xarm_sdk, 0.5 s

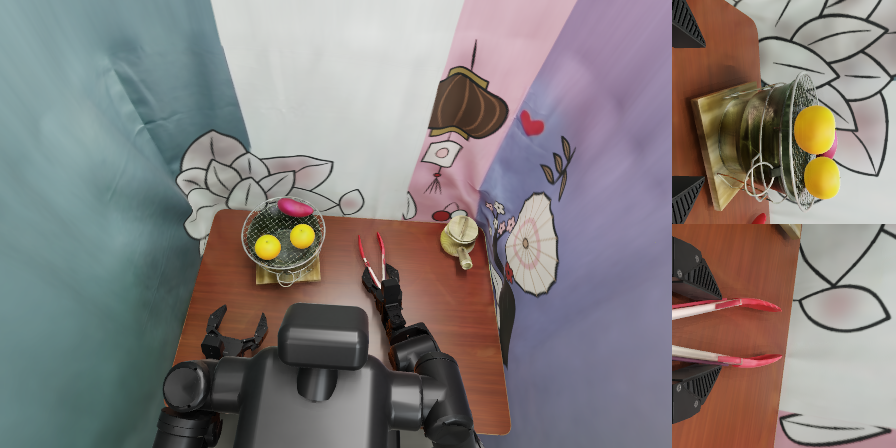R 457 -150 24, 88 22 -41, 24 -97 1, 62. L 262 239 128, 95 -13 -27, -14 -99 -1, 108. Camera -111 -27 1261, 51 2 -86, 7 -100 2
right.set_servo_cartesian([456.9, -150.4, 24.4, 179.3, -65.8, 14.8])
right.set_gripper_position(491)
left.set_servo_cartesian([262.0, 238.5, 127.9, -177.7, -74.2, -10.2])
left.set_gripper_position(850)

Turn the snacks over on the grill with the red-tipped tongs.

right.set_servo_cartesian([458.4, -144.3, 82.2, 127.3, -61.4, 68.1])
right.set_gripper_position(463)
